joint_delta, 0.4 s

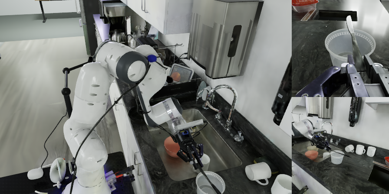R joints 17 17 3 -136 -68 102 -28, 453 -81 92, 8 -93 -36, -100 -8 0, 19. Camera 49 -616 841, 25 81 -53, 96 -29 0

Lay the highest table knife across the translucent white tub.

R499520499516497503504481
